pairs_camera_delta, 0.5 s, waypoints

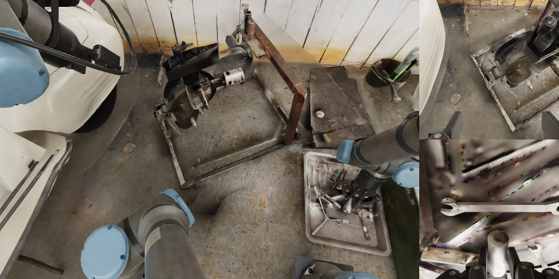R 569 261 866, -18 82 55, 87 39 -29, 27. L -256 -164 507, 15 4 99, 99 8 -15, 88. Camera 944, -7 -49 -87

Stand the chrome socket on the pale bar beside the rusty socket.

R: position x=-77 y=-113 z=-88 rotation rx=+13.9 ry=-3.7 rz=-7.8 grip=-26
